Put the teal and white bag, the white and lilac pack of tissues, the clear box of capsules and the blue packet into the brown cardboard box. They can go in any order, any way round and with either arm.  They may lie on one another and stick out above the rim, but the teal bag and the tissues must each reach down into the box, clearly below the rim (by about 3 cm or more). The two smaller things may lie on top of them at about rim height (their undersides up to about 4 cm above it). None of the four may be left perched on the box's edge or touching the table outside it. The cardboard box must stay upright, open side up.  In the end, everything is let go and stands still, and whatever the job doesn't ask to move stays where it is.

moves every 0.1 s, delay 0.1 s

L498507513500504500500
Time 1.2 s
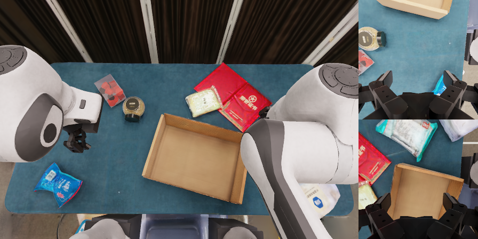C568 R563644288501600499496499400085e559558170 L438645295500600498495498400085e434557180

L495514525500509500500
L491527547500516500500
L487539564498522500500
L484549579497526501500
L483555587495528501500
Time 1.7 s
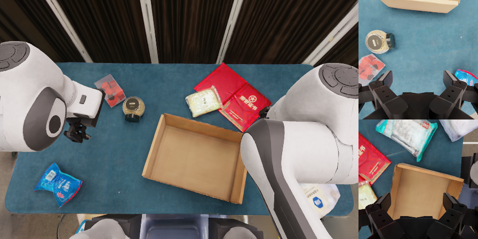C568 R563644288501600499496499400085e559558170 L435650309501600504477504403085e434554194

L484558591495529502500
L484559592495529502500
L485560591496529502500
L486559589497529501500
L489559584498528500500
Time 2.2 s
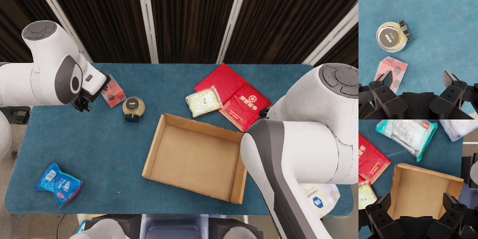C568 R563644288501600499496499400085e559558170 L429670339499600501444500417085e434553232

L490559580498526499500
L491555568499523499500
L491552557499519499500
L494545541499514499500
L497538528499510498500
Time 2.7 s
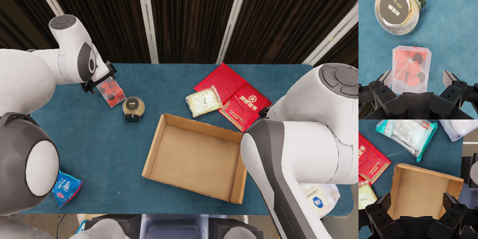C568 R563644288501600499496499400085e559558170 L425689362498600500423499436085e436563259

L501524517500506498500
L502513510500504498500
L503506506500502498500
L503502504
L503502503
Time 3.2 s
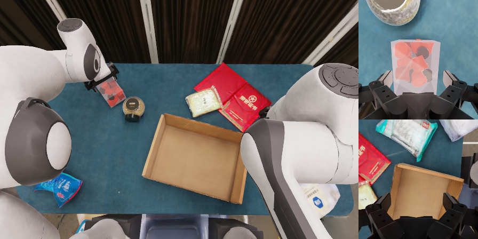C568 R563644288501600499496499400085e559558170 L424694365498600500420499439085e435568265

L503503502
L502504501
L501504501
L501504501
L500503501
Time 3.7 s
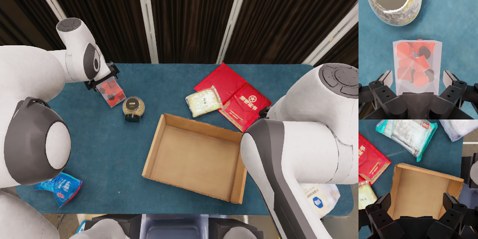C568 R563644288501600499496499400085e559558170 L425694366500600500420500440085e435569266

hold
hold
hold
hold
L500498499
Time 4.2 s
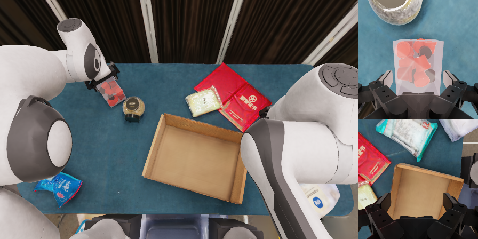C568 R563644288501600499496499400085e559558171 L425695366500600500420500440085e435569267

L500499498
L500499498
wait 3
R506505504497501501490 L501504499
R511509507495502502490 L501509499
R521517514490505503491 L501517499
R530524521485506504500 L501524499
R539532528480507505500 L501528500
R545537533477508506500 L500529502
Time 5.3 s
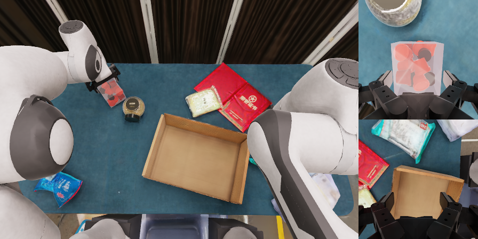C568 R569648290498600492490492401075e560555182 L425699365500600498420499440085e435571268

R548540535475508507500 L500522502
R548541536474508507500 L500514503
R547541536474508508500 L500506504502500500460
R544541536474508508500 L500502504503500500460
R542541536475509509500 L499501504503500500460
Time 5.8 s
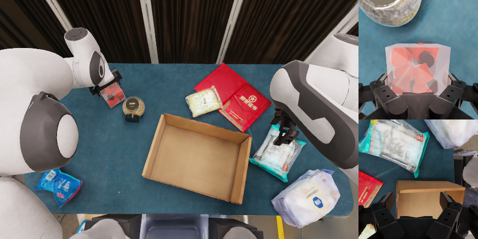C568 R586662301489593466481465409075e565552217 L425704365500600498420499440076e435573270

R541540537476509509500 L500504502502500500460
R540541536476509510500 L500504501502501500460
R540541536477509510500 L500503501501501500460
R538542535478508509500 L500497501
R536542533480508509500 L500491501
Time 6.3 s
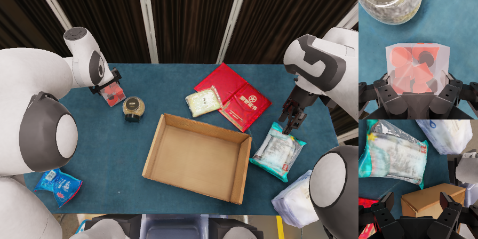C568 R601676311476579444474439425075e574566250 L425704366500600499420499440076e435573270

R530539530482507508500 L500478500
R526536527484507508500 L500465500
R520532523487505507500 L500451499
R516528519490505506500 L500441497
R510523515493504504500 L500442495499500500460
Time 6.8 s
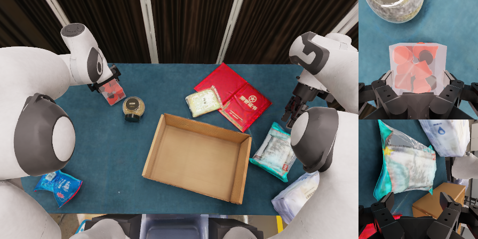C568 R611689318467566432474425440075e583587270 L426696367501600501420501441075e435570267

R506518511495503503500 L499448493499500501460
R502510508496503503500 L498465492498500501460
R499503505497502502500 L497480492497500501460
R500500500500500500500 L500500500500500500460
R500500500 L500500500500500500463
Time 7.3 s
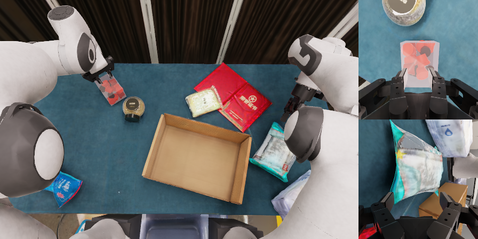C568 R613694320465563430475422443075e586596275 L426684368502600502420503441023e435566262

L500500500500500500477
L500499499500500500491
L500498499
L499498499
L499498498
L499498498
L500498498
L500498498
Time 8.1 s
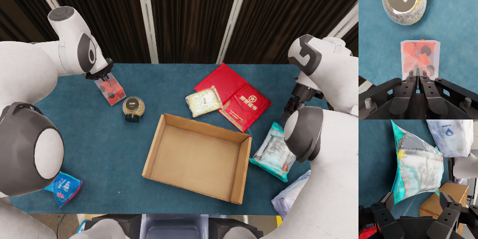C568 R613695320466563430475422442075e586596275 L426685368502600503420503441002e435566262

R499499498 L500498498
R499499499 L500502498499500500540
L499506499498500501540
L498511499498500501540
L497516500498500501540
L497519501497500501540
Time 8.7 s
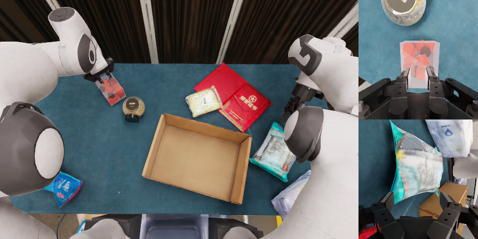C568 R613694320466563430474422442075e586596275 L426686367502600502420503441038e435566263

L496521502498500502540
L496519504498500502536
L496517506499500502525
L496513507500500502513
L497511508
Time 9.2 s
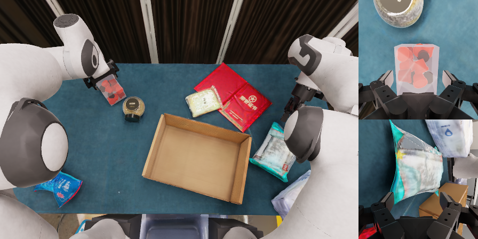C568 R613694320466563430474422442075e586596275 L426692366501600499420501440085e435568265

L497507508
L497505507
L497503507
L497502507
L497502507
L497502507
L497502507
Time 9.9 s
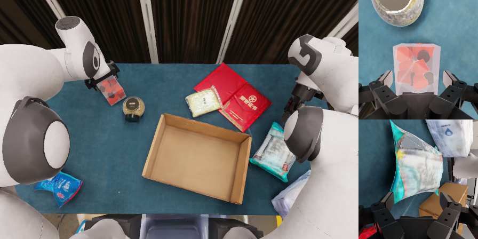C568 R613694320466563430475422442075e586596275 L426693367501600500420501440085e435569266

L497503505
L497502503
L498501501
hold
hold
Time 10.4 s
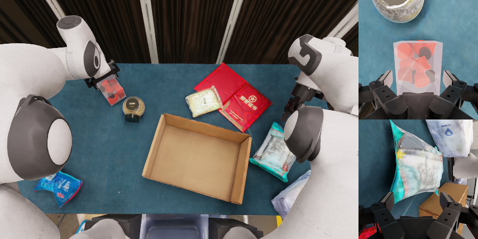C568 R613694320466563430475422442075e586596275 L425695368500600500419500441085e435570267

hold
hold
hold
hold
hold
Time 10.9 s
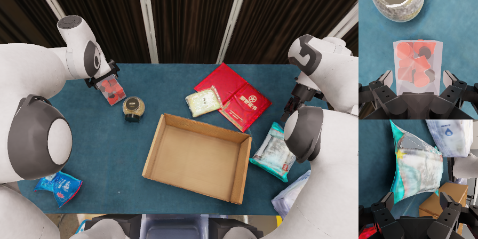C568 R613694320466563430475422442075e586596275 L425694368500600500420500440085e435570267

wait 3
L500503499
L500507499
L500511499
L500515499
L500519499
L501521500
L501522500
L501522500
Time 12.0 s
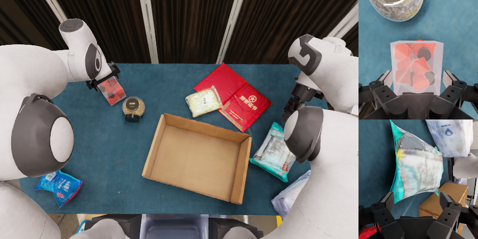C568 R613694320466563430475422442075e586596275 L425698368500600500420500440085e435572269

L501521501
L501521500
L502516501
L502511501
L502507501500500499460
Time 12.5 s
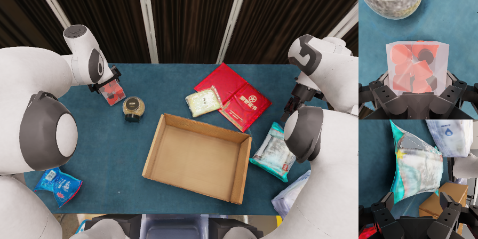C568 R613694320466563430475422442075e586596275 L424703367499600500420499440085e435573271

L502505502500500499460
L502504502500500499460
L502507500499500499460
L502507500499500499460
L502507500499500499460
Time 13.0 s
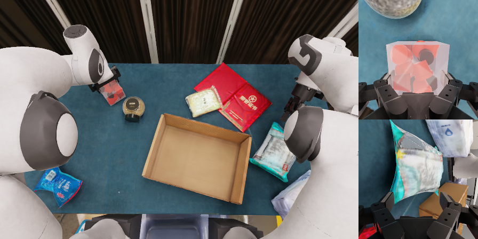C568 R613694320466563430475422442075e586596275 L424703368499600500420499440076e435574271

L502506500
L502506500
L502506500
L502506500
L502506500
L502506500
L502506500
L502506500
L502506500
L502506500
L502506500
L502506499
L501506499
L501506499
L501506499
L501506499
L501506499
L501506499
L501506499
L501506499
L501506499
L501500499
L501494499
L501487499
L501479499
L501467499
L501456499
L501446498
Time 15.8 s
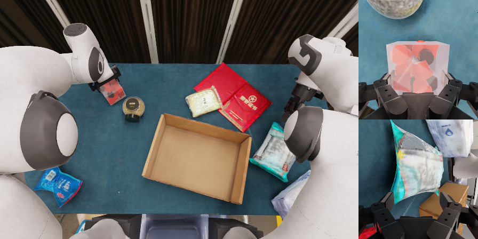C568 R613694320466563430475422442075e586596275 L425701369500600499420499440076e435573270

L500440496
L500442495
L499447493
L499461493
L498473493
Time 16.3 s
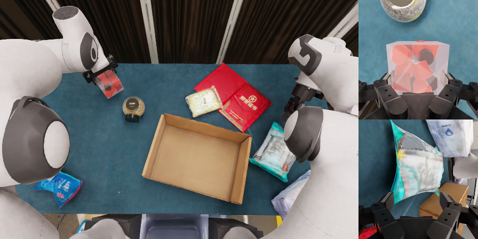C568 R613694320466563430475422442075e586596275 L426686370501600500420500440076e435569265

L498482493
L498486493
L498486493
L498486494
L498488495
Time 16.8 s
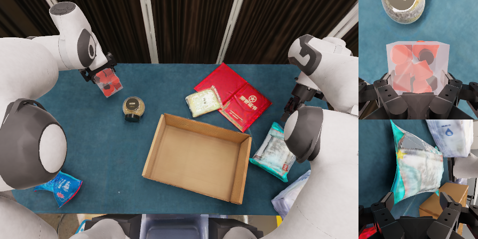C568 R613694320466563430475422442075e586596275 L425684369500600499420500440076e434567264

L499492496
L500497496
L500502497
L500504498
L500504500
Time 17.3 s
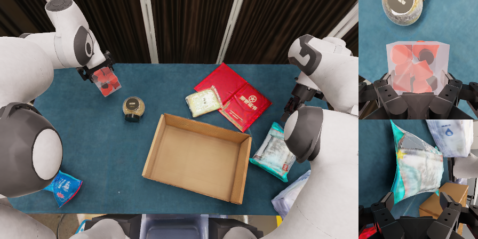C568 R613694320466563430475422442075e586596275 L425681367500600499420499440076e434565262

L500502502
L500501503
L500500504
L500500504
L500500504
L500501503
L500501502
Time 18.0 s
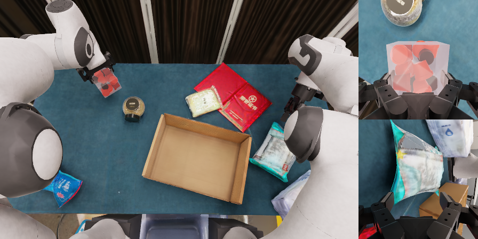C568 R613694320466563430475422442075e586596275 L425681367500600499420499440076e434565261

L500501502
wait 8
R500510500499501501500 L505489498500501500490
R500519500 L509478494500503500490
R499529498498502501500 L526469479500508500490
R499535496499502501500 L543463462500514500490
R496532491 L559465443499519500490
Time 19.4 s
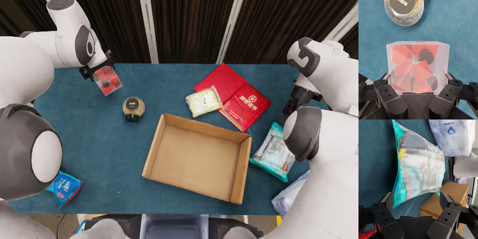C568 R612699318463561430475421444075e587598276 L429677368499600501417500444076e436563258

R493526487 L567471429499522500490
R491518483 L569479421499524500490
R489510481 L566485419499525500490
R491503486 L563489421500525500490
R493497490 L561491424501525500490
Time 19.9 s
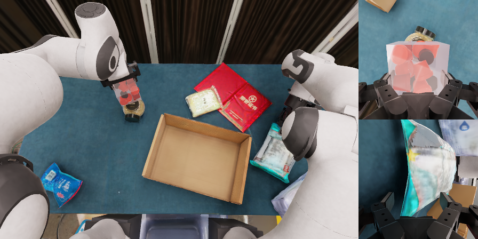C568 R610708314462559429476419446075e587600277 L457670347499600499405499468076e439556243

R500500500500500500500 L500500500500500500490
L500500500500500500490
L486502512
L492505505
L498504499
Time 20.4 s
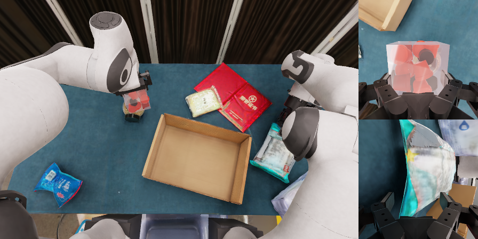C568 R610707314462559429476419446075e587600277 L462669342499600500404499472076e440553237

L500502498
hold
hold
hold
R499498499 L510499488500506500514
R498496497501499500500 L520498478500509500509
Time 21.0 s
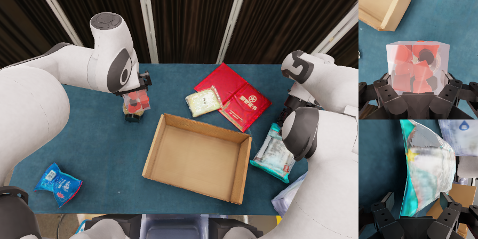C568 R610707314462559429476419446075e587600277 L462670342499600500404499474076e441553237

R496495494501498499500 L538497460500515500509
R494495492502497499500 L551494444500519501505
R493496490502496498500 L559490431501522501500
R492496488503496498500 L561488423501524501500
R494496489502496497500 L558490422502524501500
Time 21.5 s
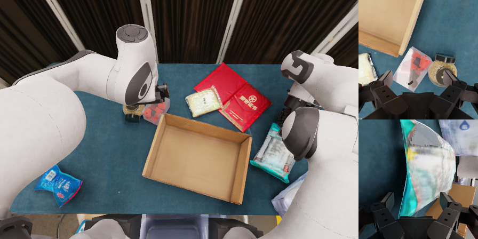C568 R609707314462559429477419445075e587600276 L483670328498600499400498497085e443552231

R495496490502496497500 L555493424502524500500
R497496491502497497460 L546504434501521500500
R499495492502497497460 L540514443501518499500
R500495492502497497460 L525531463500512498500
R500494492502497497460 L512544479500508498500
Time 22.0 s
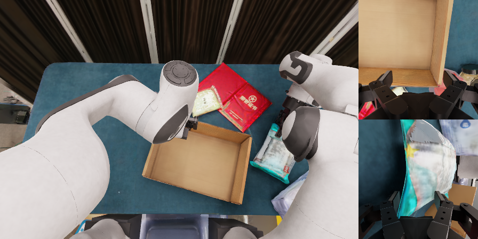C568 R608708313463560429477420444043e586598276 L503671305496600502403496525085e445551223

R500493491501497498460 L501559494499503498500
R500495492500498498465 L495570504
R500493491499498499466 L494571506
R501489490498498499466 L495568507
R501475490 L496553505
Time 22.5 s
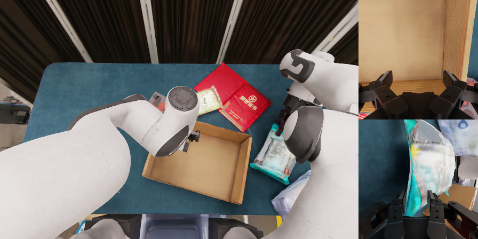C568 R608705314464562431477422442033e585594274 L504692305497600502405497530085e449553232

R501461490 L497540503
R500451489497499499490 L499521503
R499446488497499499469 L499509504
R499452487497499499470 L499501504501497500500
R498460485496499499470 L498499504501497500500
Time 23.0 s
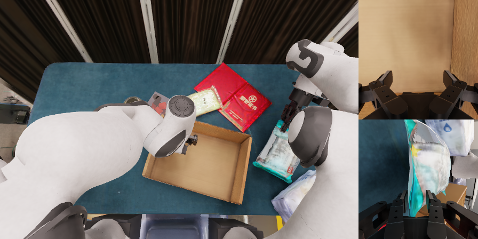C568 R609690315465564431477423440030e584588271 L504702305498600500405498530085e453557242

R498476485496499499470 L497490502501497500500
R499488485495499499490 L496482501501497500500
R499496485495499499490 L496467500
R499499486494499499490 L495453499
R500499487495499499490 L495448496
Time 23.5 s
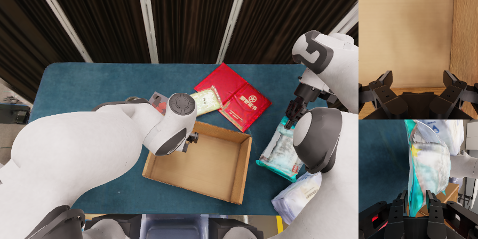C568 R608685314465564432477423440030e583584269 L504698307498600501404497529085e451556240

R500499488495499499490 L496448494
R500498490496500499490 L495463492
R500498493 L495478491
R500498496 L496491490
R501499498 L496499490
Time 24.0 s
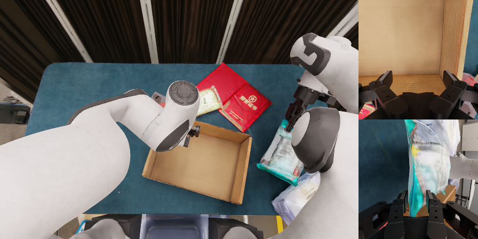C568 R608685311466561429477421443029e583584269 L504684308497600504404496528085e448552231

L496500489497500499500
L496500492
L496498495
L497496497
L498496499
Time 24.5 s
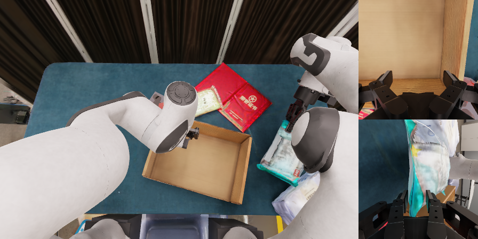C568 R608684311466561429477421443029e583584269 L503686306498600500404498528085e448552230

L499496499
L500498500
hold
hold
hold
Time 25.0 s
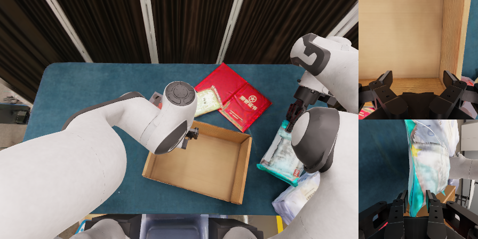C568 R608684311466561429477421443029e582582267 L503684305498600501404498528085e447552228

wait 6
R496486501501500500490 L498490505
R493472502502499499490 L494478509
R479451504508498497490 L483470525500502500500
R465436507513497494490 L471464541501503500500
R447430507520496491490 L458471558501505500500
R434431506525495488490 L450480568500506500500
R424440502529494487490 L449490570500506501500
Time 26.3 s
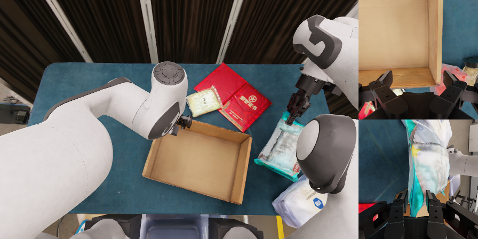C568 R597664315472573437473432432029e575569255 L492675318498600502405498533085e445552229

R419449497530494486490 L453499570499506501500
R417458493531494486490 L462505563499506501500
R418464490531494486490 L469508557499506502500
R419470488532494486490 L477508547499505502500
R419472488533494486490 L482506538499504503500
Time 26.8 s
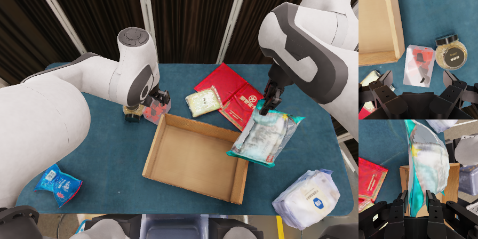C568 R565645315491594467471466411029e562552222 L477673339500600501408500538085e443554238

R422479487533495487490 L489504526500503503500
R424484487532495487490 L493502517500502503500
R436497488529495489490 L495501511500502503500
R446507491526496490490 L495501508500502503500
R469524497519497494490 L495501508500502503500
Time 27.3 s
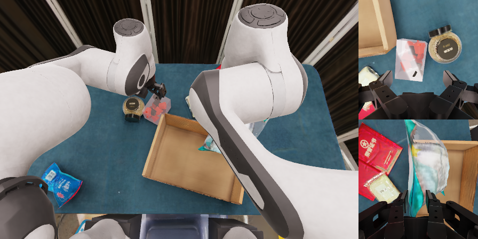C568 R536640309510600502475505403029e558550196 L475674343501600501408500540085e443555243

R488537503513498497490 L495501508500501503500
R505550508507499499490 L496502507
R514559512504500500490 L497502506
R512559514 L499502503
R509557517
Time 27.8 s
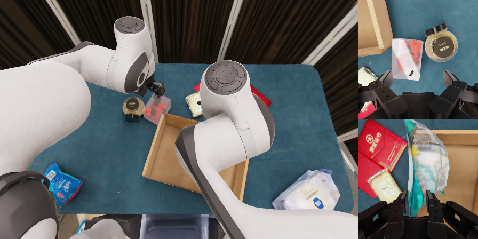C568 R536658306514598513478515404028e557551193 L473674345498600501409498541085e443556244

R503545517
R498534518 L502499499
R496519517502501502520 L502498499
R495509517502501502520 L501499499
R496502516502501502520
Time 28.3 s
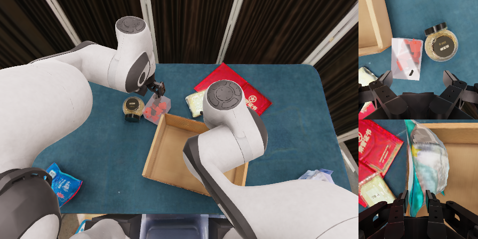C568 R538671307513598511478514404036e556550201 L474675346498600501409498542085e444556245

R497499515503500501513
R497499515
R497499515
R497500512
R497502509
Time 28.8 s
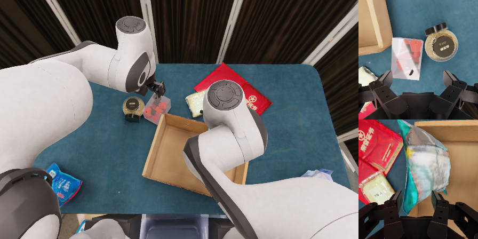C568 R537670309513598514478517404049e556550202 L474675346498600501409498541085e444556245

R497503506
R498503504
R499502502
hold
hold
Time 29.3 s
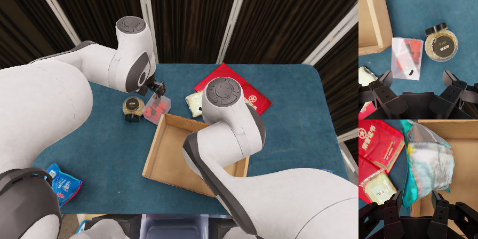C568 R537671311512598514477516404049e556550204 L474675346498600501409498541085e444556245

R501490498
R501481498
R501466498
R502453495
R502448493
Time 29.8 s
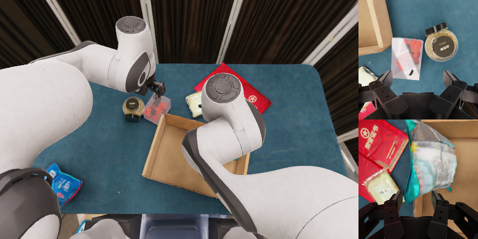C568 R536667313513598514477517404049e556550203 L474675346498600501409498541085e444556245

R501448490
R500463487
R498477485498499503500
R497489485497498503500
R497495485497498504500
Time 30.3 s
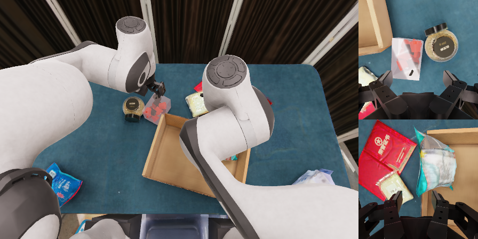C568 R538655314516597516476519405049e556550197 L474675345498600501409498541085e444556245

R496496486497498504500
R496496487497498504500
R498495488498498503500
R499494491
R500496493
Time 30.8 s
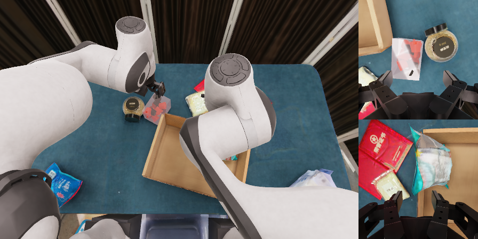C568 R537654312512598513477516404049e556550195 L474674345498600501409498541085e444556244

R500499495
R500501497
R500502499
R500502501
R500501503
